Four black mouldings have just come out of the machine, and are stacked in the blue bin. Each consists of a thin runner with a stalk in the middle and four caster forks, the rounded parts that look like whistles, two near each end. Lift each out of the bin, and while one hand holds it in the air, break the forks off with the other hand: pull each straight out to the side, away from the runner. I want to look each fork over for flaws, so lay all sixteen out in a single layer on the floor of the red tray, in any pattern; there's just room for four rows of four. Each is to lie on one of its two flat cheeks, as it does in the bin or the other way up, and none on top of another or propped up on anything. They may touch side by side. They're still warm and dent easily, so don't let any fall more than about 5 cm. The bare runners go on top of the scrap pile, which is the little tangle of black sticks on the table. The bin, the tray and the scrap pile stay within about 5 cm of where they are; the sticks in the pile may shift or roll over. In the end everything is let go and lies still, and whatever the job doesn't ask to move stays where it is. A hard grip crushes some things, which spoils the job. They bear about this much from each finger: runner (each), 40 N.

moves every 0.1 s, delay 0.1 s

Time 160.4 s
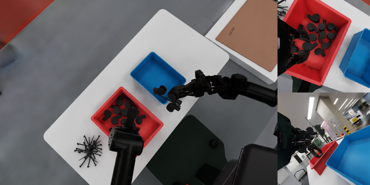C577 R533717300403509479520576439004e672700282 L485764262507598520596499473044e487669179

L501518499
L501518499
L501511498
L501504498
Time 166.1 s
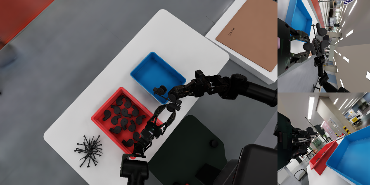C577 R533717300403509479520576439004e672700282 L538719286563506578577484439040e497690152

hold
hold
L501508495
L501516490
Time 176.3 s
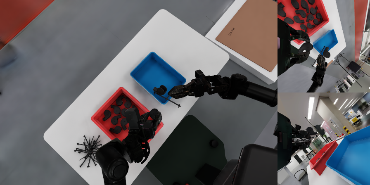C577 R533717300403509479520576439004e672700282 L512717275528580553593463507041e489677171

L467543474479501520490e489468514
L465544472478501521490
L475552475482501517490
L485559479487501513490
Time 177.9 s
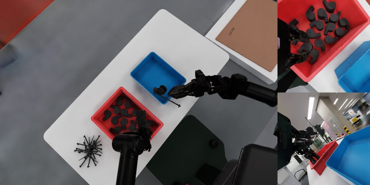C577 R533717300403509479520576439004e672700282 L501770259499598520599498511041e490679178

L496499501
L497499501
hold
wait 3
L500500500500500501514
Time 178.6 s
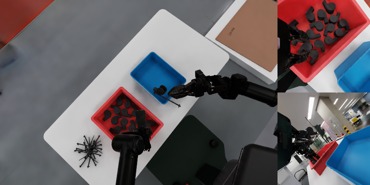C577 R533717300403509479520576439004e672700282 L500770260499598520599499512041e490679178

L500500500500500500507
L502500500
hold
hold
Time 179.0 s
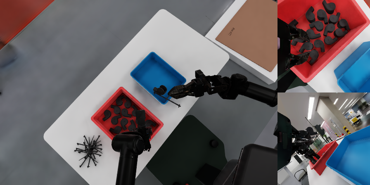C577 R533717300403509479520576439004e672700282 L500770260499598521599498512048e490678178

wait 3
L500491500
L500482500
L500473502
L500469502
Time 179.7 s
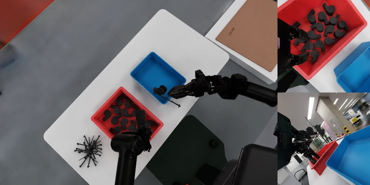C577 R533717300403509479520576439004e672700282 L500764259499598520599499512048e489676178

L496457505
L492447507
L491440515508503499500
L494438518514506497500e489471483
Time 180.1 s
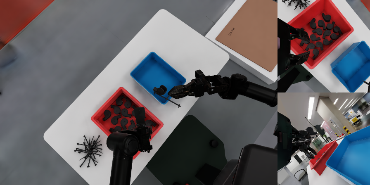C577 R533717300403509479520576439004e672700282 L499744262501597523599496510048e486669176

L503450521521510494500e492486469
L508464524525513492500
L515472520525513490500
L516472520525513490500
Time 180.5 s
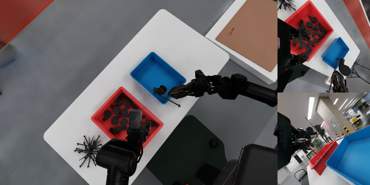C577 R533717300403509479520576439004e672700282 L501727271518583553598485490048e485666163

L516473519525513490500
L516475518525513490500
L515477517525513490500
L514478517524513490500
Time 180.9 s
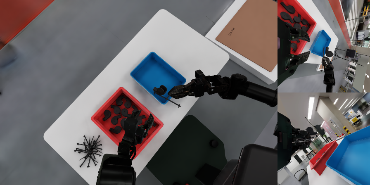C577 R533717300403509479520576439004e672700282 L507714280541554574591481463048e487671152

L512479517523513489500
L512479519524512489500
L514484523520509491500
L517489525516508493500
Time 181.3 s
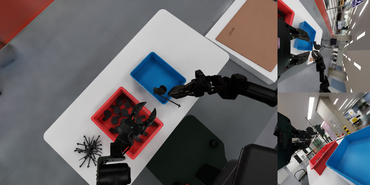C577 R533717300403509479520576439004e672700282 L513704289560521577580486442048e490679154

L517494523509505496500e510524526
L514502520503501498500e509517519
L508500511
L503500503
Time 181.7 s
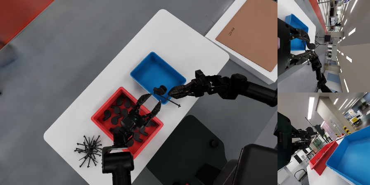C577 R533717300403509479520576439004e672700282 L519703296564512576577488437048e493686162

hold
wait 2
L507502507
L513503514
L516504515
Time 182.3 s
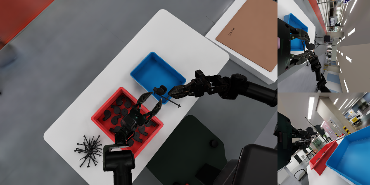C577 R533717300403509479520576439004e672700282 L521704299564512576577488437048e494687164

L513503514
L511502513
L511502513
L506502507
